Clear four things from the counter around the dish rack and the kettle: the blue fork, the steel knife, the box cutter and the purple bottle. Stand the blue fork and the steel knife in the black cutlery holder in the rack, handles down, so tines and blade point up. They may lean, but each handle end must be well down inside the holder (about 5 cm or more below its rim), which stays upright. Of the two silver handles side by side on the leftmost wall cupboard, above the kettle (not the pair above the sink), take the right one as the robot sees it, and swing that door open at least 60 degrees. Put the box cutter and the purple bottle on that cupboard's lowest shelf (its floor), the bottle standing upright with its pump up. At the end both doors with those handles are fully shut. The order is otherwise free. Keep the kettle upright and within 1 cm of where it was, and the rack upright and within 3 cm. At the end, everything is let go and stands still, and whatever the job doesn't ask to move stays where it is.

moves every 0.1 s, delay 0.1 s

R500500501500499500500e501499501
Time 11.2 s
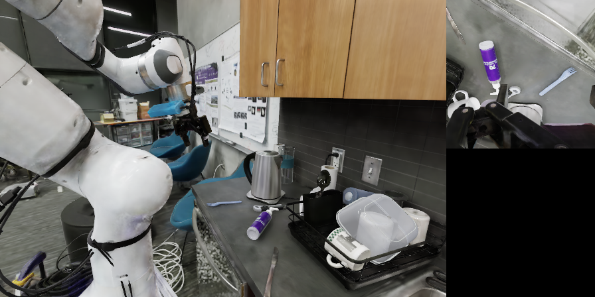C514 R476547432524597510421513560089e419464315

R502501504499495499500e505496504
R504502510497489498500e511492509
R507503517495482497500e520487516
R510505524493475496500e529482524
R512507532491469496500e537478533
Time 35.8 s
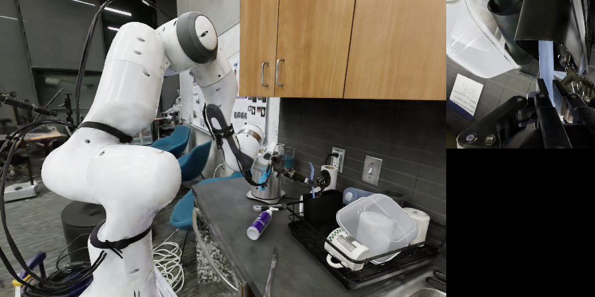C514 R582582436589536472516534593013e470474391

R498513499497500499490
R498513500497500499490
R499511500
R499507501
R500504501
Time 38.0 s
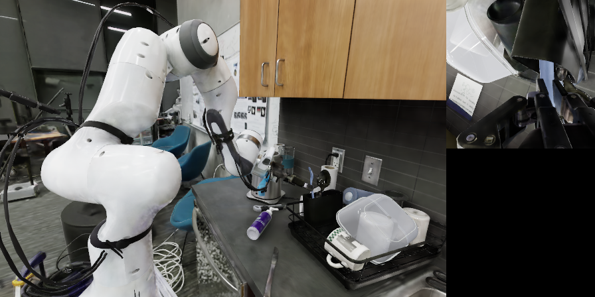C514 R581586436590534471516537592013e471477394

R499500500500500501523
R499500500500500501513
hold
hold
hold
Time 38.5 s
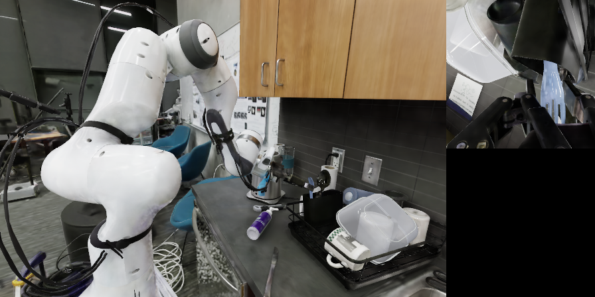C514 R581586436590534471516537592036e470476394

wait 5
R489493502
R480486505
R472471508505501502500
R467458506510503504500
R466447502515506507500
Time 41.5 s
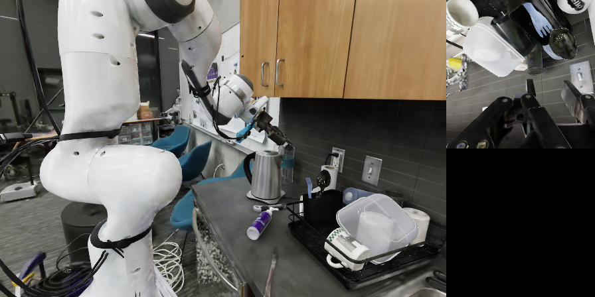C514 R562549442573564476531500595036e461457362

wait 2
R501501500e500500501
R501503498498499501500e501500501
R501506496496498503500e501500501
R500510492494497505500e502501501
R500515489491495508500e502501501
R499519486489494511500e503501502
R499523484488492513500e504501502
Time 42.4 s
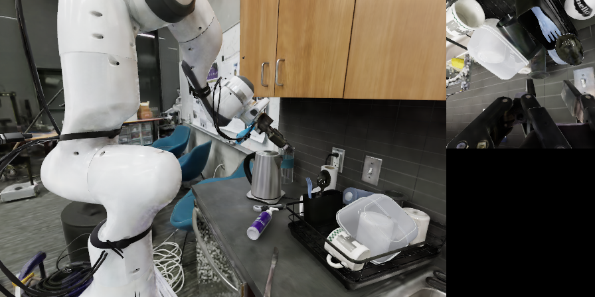C514 R561553438570566474528508596036e461457362

R499526482487491514500e504501502
R498530481486490516500e505502503
R497532480486488517500e506502504
R496535479486487519500e506502504
R496536478486486520500e507503505
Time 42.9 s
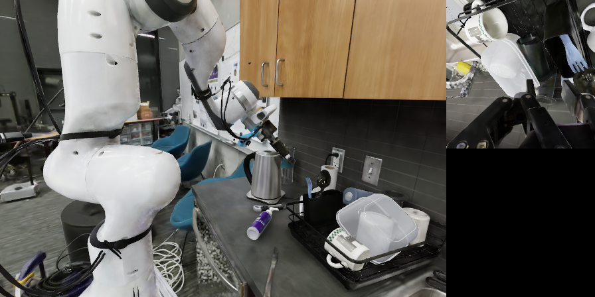C514 R559562429560573468515529595036e462457361

R495538476486485521500e508503506
R495538476486484522500e509503507
R494539475487484523500e509504508
R493540475488483524500e510504508
R493540475489482524500e511505509
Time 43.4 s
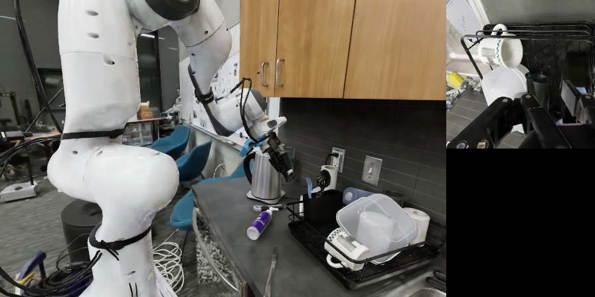C514 R555574417544582464487546588036e464457361

R492540475490481524500e512505509
R492539475491481524500e512505509
R491538476493481524500e512505509
R490537477495481524500e512505509
R490536477496481524500e512505508
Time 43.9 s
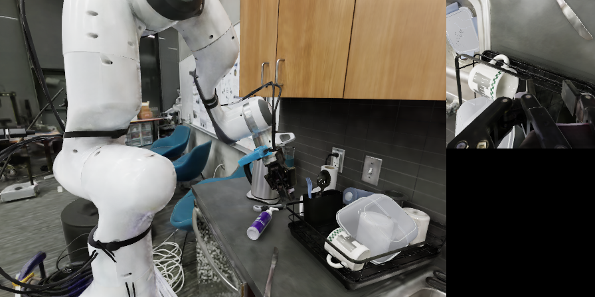C514 R549586405526589461454546576036e466458361

R490534478498481523500e513505507
R491533478499482522500e513505507
R491531479501482521500e513505506
R491529481502482519500e512505506
R491528483503483518500e512505506
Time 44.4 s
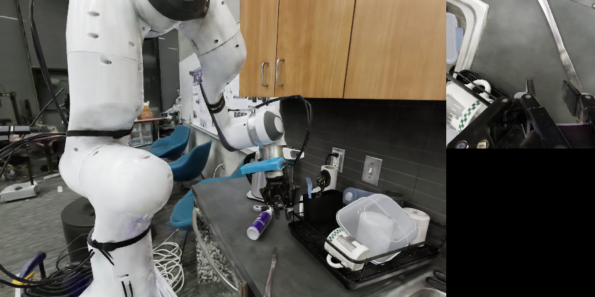C514 R543596395508593463427531561036e469458360

R491526484503484517500e512505506
R493525485504485516500e512505506
R494523486504486514500e512505506
R495522488505487512500e512505506
R496520490505488511500e511505506
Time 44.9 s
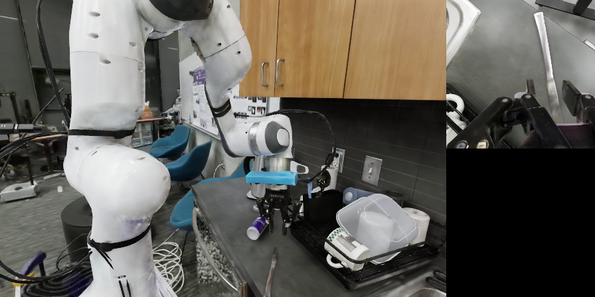C514 R538603388496594467413513548036e471459360

R497518492505489510500e511505505
R499516493504491508500e510505506
R501514495504493506500e510505506
R502513497503494505500e509504506
R503511499503496503500e509504506
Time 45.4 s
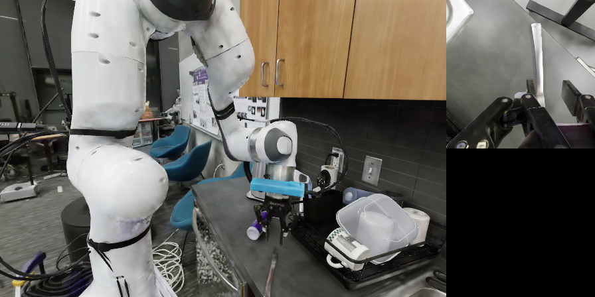C514 R535606385490595469408502539036e472459359

R505510501502497502500e508504506
R506509502502498501500
R506508502
R507508502
R507508502
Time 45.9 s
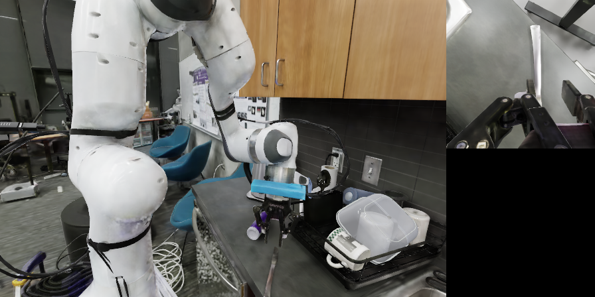C514 R534607384489595470407501537036e473459360

R506508502
R505506501
R504503502
R504500502
R504498502
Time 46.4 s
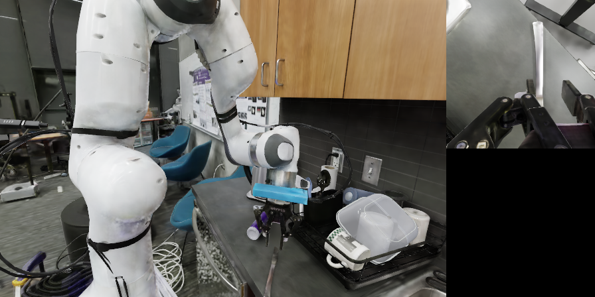C514 R535609384489595471407500536036e474460361

R502498501
R500498500
hold
R498499499
R498499499
R498499499
R499499499
hold
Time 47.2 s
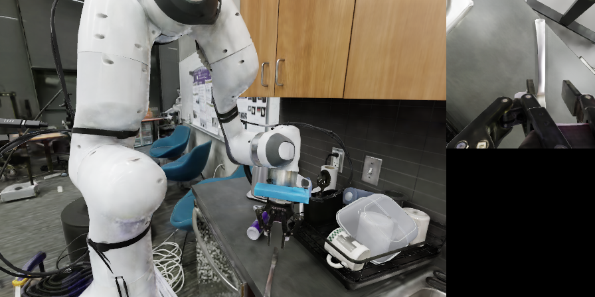C514 R536609385489595471407500536036e475460361

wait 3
R499512502
R499525504
R498539505
R499546506
R500542506
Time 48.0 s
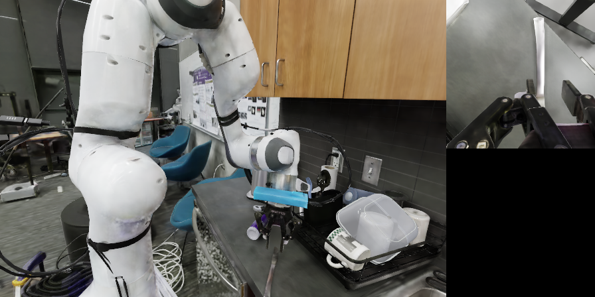C514 R535615385488595471407499536036e477462364

R501537505
R503530506
R503525506
R503519505
R502516504
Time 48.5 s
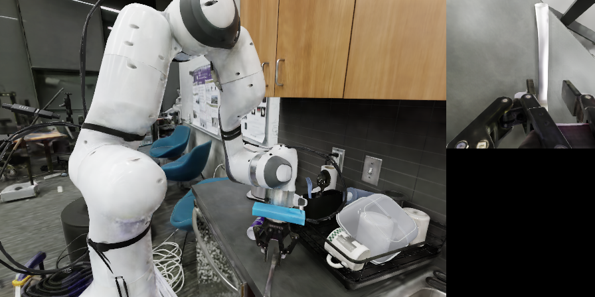C514 R535626386488595470407499536036e484468371

R502514504
R501514504
R501514504
R501515503
R502515503
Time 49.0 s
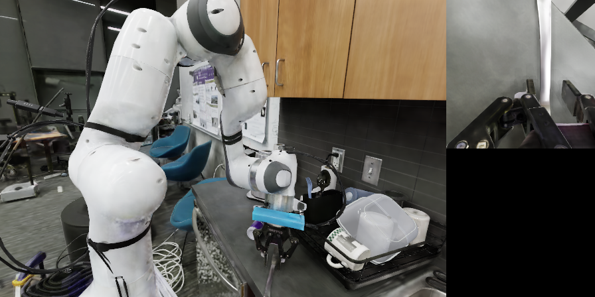C514 R535629386488595470406499535036e486470373

R502513503
R502510503
R502510502
R502510502
R502510502
R502510502
R502510502
R502510502
R502510502
R502510502
R502510502
R502510502
R502510502
R502510502
R502505502
R502499502
R502499502501501499464
R501499502501501499464
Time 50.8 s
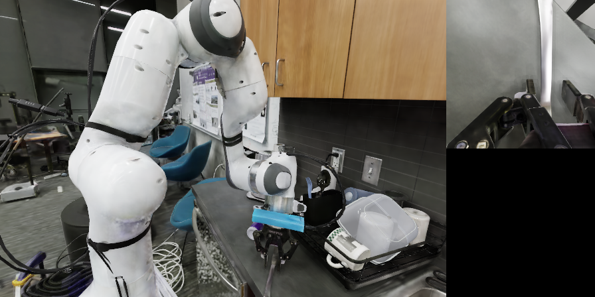C514 R535630386488595470407499536034e486471374

R501500502501501499466
R499500501501501499482
R499500501501501499488
R499500501501501499488
R499500501501501499488
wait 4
R499484501
R499468501
R499449501
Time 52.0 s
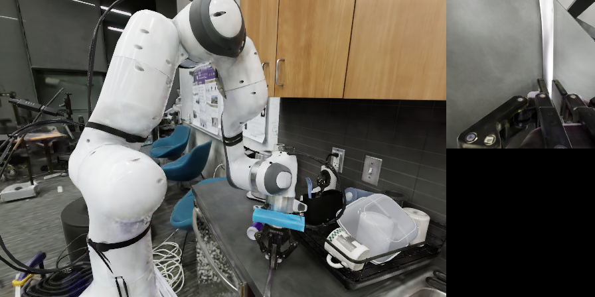C514 R536629387488595471407500536013e485469372

R498432500
R497420500500502498490
R497416501501503496490
R498418506501506491490
R499422510501509487490
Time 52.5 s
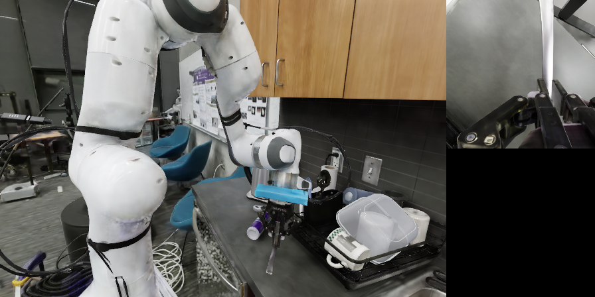C514 R538606391489596474409501541013e475461362

R500436515501512484490
R500448518502514482490
R502461520503515481490
R503468520504516481490
R506472521505516481490
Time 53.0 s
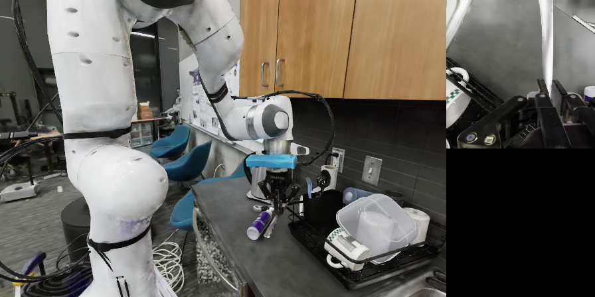C514 R541588401505598479420517558013e464456353

R507473522506516481490
R508472523507516481490
R508471524508516481490
R508470524509516481490
R509469524509516481490
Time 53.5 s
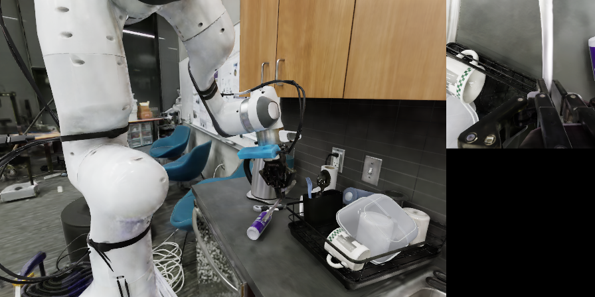C514 R546581412522596485441525577013e460455351

R510469524510516481490
R511469524511516481490
R513468525511516481490
R514468525512516482490
R515467525513515482490
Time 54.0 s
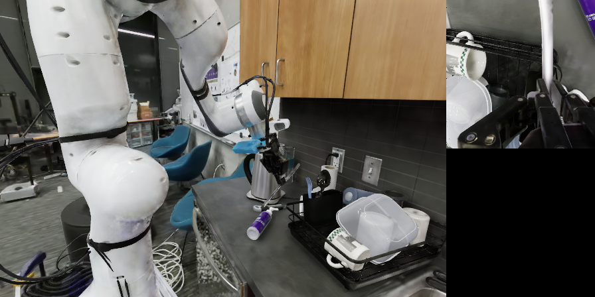C514 R549573423539592492465523591013e458455350

R516467525513515482490
R517467525514515482490
R516468525514514483490
R516470524513512484490
R515473522512511486490
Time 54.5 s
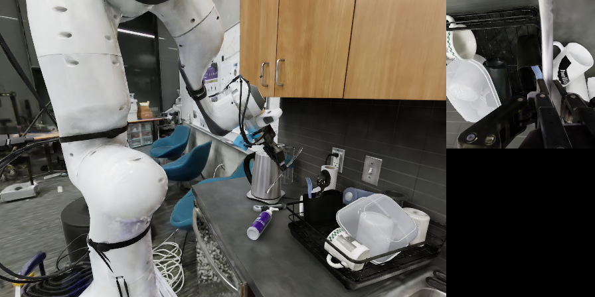C514 R553564434555584498488510599013e457455351

R514478518510509488490
R513482515508507490490
R511488509505504493490
R510492505502501495490
R509495503500500496490
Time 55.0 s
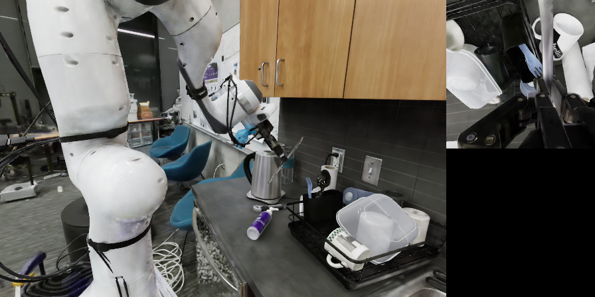C514 R555559438561579501498500600013e457455352

R508495502500499496490
R508495502500499496490
R507495503500499496490
R506497502500499497490
R504498502
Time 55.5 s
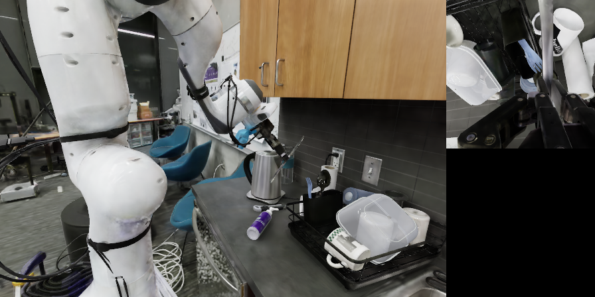C514 R556558439564577502498500600013e457455352

R502499501
hold
hold
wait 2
R504498500499498495490
R509497500498496490490
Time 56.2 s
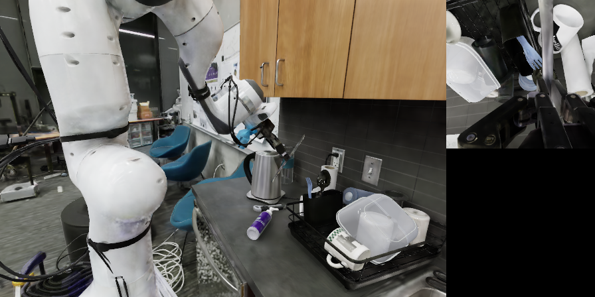C514 R557558439565576502497500600013e458455352

R513496500497494485490
R516496499496493482490
R517496498496493480490
R517496497495493480490
R517495496494494479490
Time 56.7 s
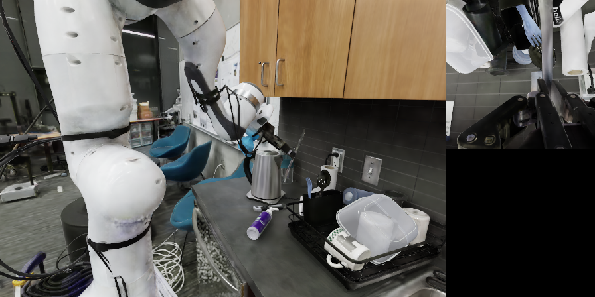C514 R564555440581558507487506599013e459455354

R517493496493495478490
R516493496493496478490
R515494496493496479490
R512502494494497482490
R510510492495498485490
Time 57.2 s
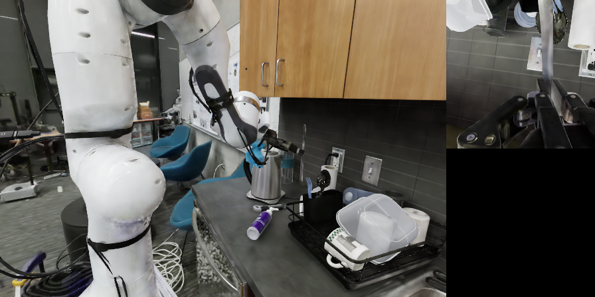C514 R572553440594534511483518597013e463457358

R505519491496500490490
R502524490497501494490
R499528490498501497490
R499530490498501498490
R499533488497501498490
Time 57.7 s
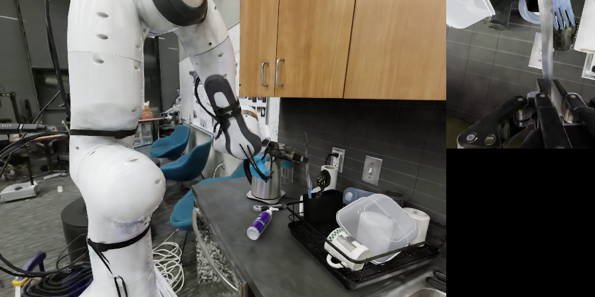C514 R574562438596527511483521596013e468459364

R499536487497501498490
R499537487496501497490
R500535487497501497490
R499526489497501498490
R499521491497501498490
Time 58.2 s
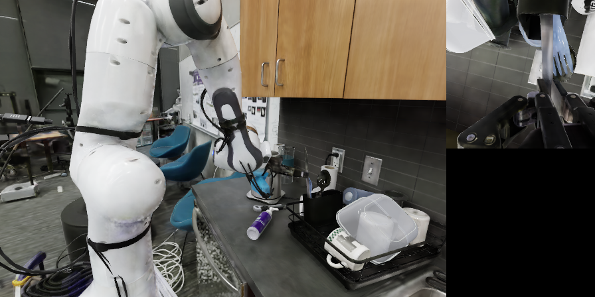C514 R575576436596527510483523596013e474463369

R500516492497501498490
R500512494497501497490
R501511494497501497490
R501506496498500497490
R500505497498500497490
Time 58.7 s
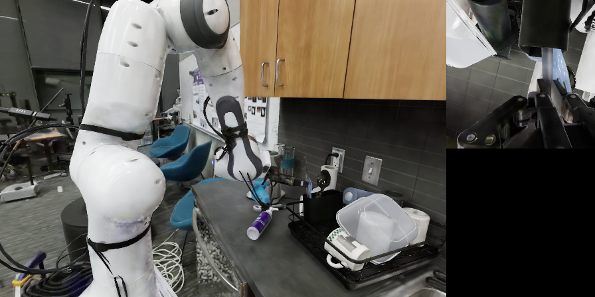C514 R575582434596527510483525595013e477465373

R500504497498500497490
R500505496497501497490
R500506496497501497490
R500506497497501497490
R500504497498501498490
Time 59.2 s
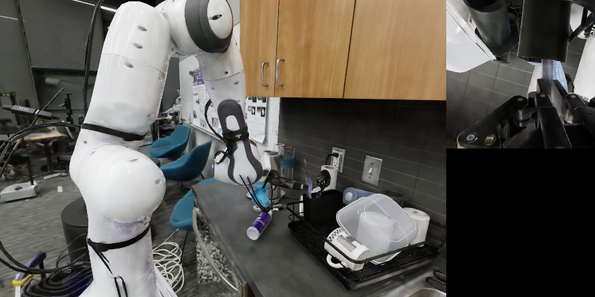C514 R575585434596526509483527595013e479467374

R500501497
R500498497
R500497497498500497490
R500497497498500497490
R500498496
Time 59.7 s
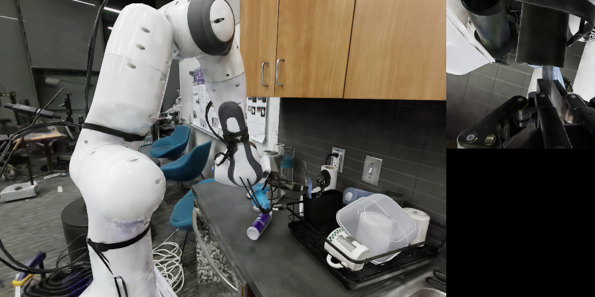C514 R575586434596525509484527595013e480468375

R499499496
R499499496
R498499497
R498499497
R498499498
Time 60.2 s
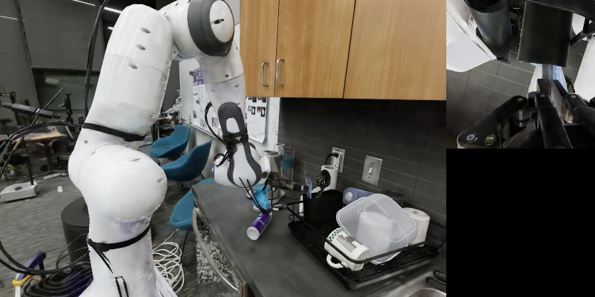C514 R575586434597524509484528595013e479468376

R499499498
R499498499
R500498499
R500498500
R500498500
R500498500
R500498500
R500498500
R500498500500500500518
R500498500500500500518
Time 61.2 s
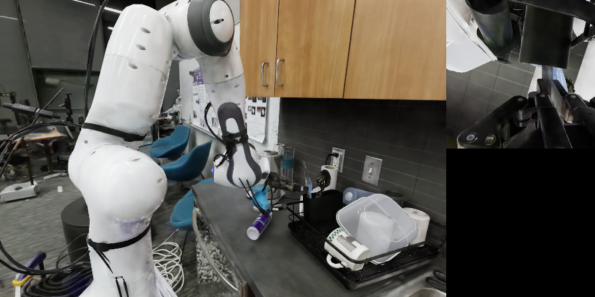C514 R575586433597524509484529595013e479468376

R500498500500500500518
R500498500500500501508
hold
hold
R499501499
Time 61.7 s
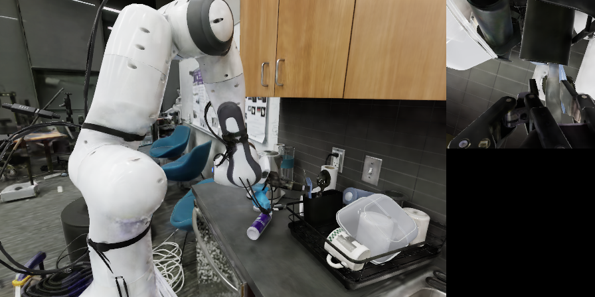C514 R575585433597523509484529594031e479468376

R498502499
R499502498
R499502498
R500501498
R489495497
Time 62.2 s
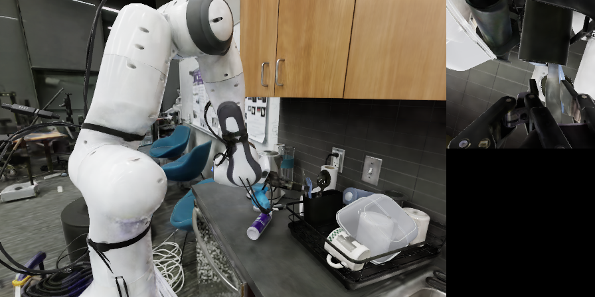C514 R575585434596525509484529594030e478467375

R479490496
R465475496503502505500
R454462496506503510500
R447447496509505516507
R445436494511506519507
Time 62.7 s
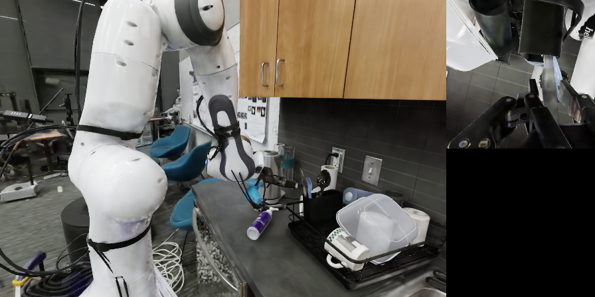C514 R565580433594534508483523596031e470462367

R445431492512506521510
R446432491512507521500
R451440490511507519506
R457449490509507517500
R466463492507506514500
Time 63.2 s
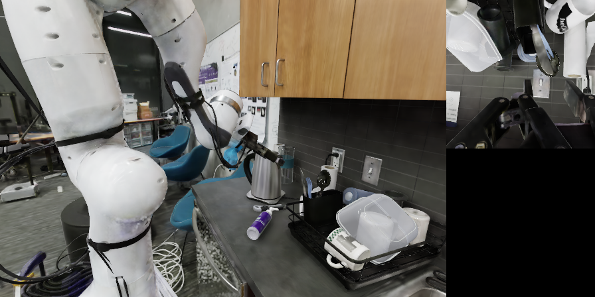C514 R546555431582557508487506599044e448454344

R473473494505506511500
R483486497503504508500
R491496498502503505500
R497501499501503503500
R499504499500502503500
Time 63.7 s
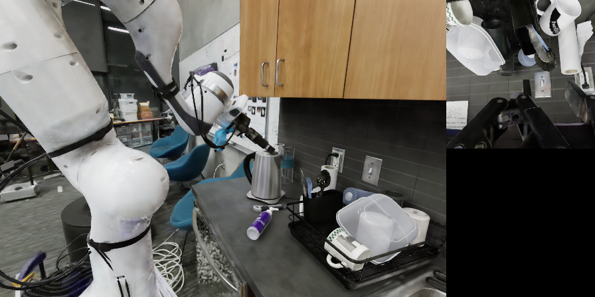C514 R540548430577563508489500599044e439454334

R499503501500502502500
R499502502500502502500
R499501502
hold
R502500501
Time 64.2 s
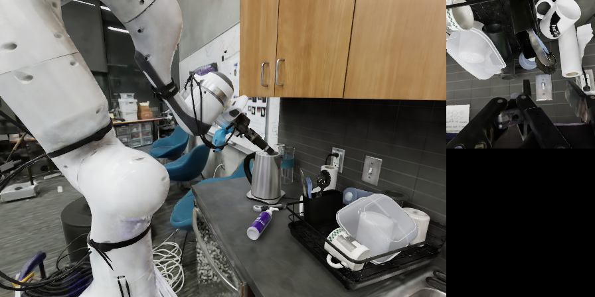C514 R539549430576564508490499600044e439454334

R503500501
R503499501
R502499502
R502500503
R502501503
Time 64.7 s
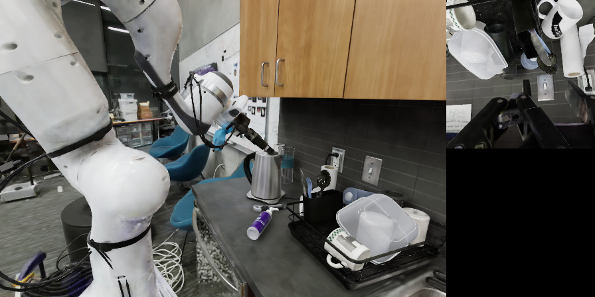C514 R539548430577564507491500600044e440454334

R501501502
R501502502
R501502502
R501502501
hold
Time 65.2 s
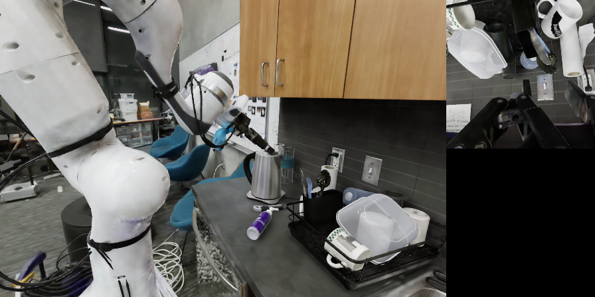C514 R540548430576564507491500600044e440454334

hold
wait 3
R501497499e498500499
R505491499500502500500e496500499
R510481498500503500500e493501499
R517469496500505499500e489501500
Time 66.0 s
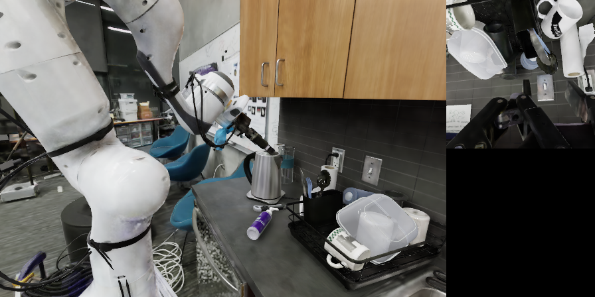C514 R541547430576565506492500600044e440454335

R522457494501506499500e484502501
R526446491501507499500e479503501
R526436488501507499500e473504502
R525427485501507498500e468505502
R521420484501506498500e464506504
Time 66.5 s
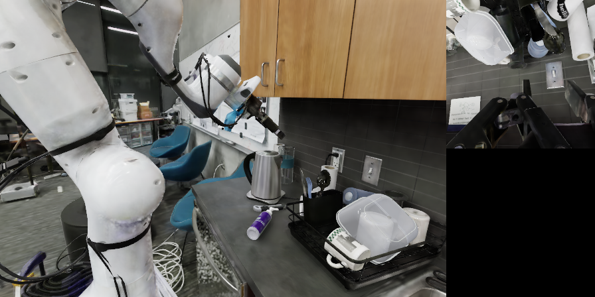C514 R550530430575567500501499600044e436455337

R517417484501505499500e462508508
R512415486501504500500e461509512
R506415489501502500500e461510518
R501418495501499500500e463511523
R495421501500496500500e464512528
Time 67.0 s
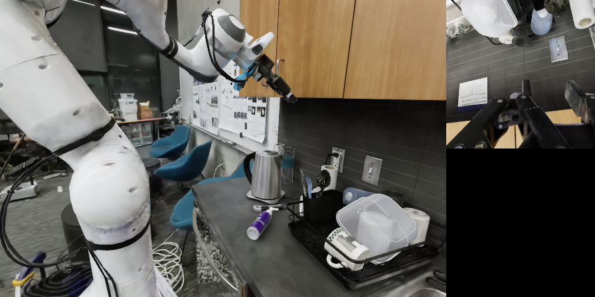C514 R555501428572570501503495600044e426457342

R491426508500494500500e466513533
R487431515499491500500e469515538
R484437523499489499500e473516541
R482444529498486498500e477517544
R481452535497485497500e480518545
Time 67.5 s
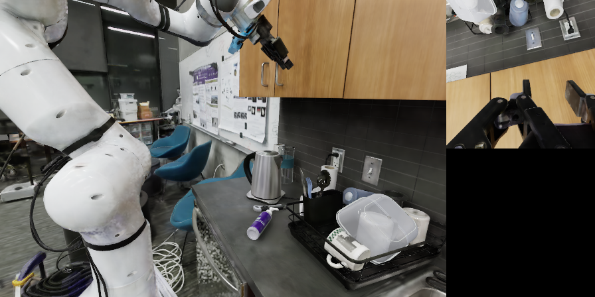C514 R550476438568572515487492599044e418461353

R482461539496484497500e484518546
R483468541495484496500e488519547
R485475542495484496500e492519546
R488482541495484495500e494519544
R491487538495486495500e496519541
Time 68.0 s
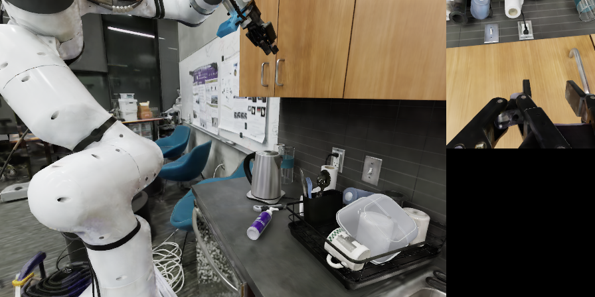C514 R541465459562572532460493591044e416465366

R495492532495488495500e498518538
R498495525495491495500e498517534
R501497517496494495500e498515529
R504498508496498496500e497513523
R507499500497502496500e496511518
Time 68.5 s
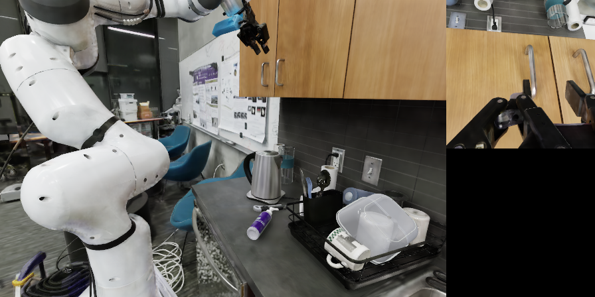C514 R536463472556572541444496583044e417467374

R509499494497504496500
R509500492498504496500
R510500490498505497500
R510500490498505497500
R510500490498505497500
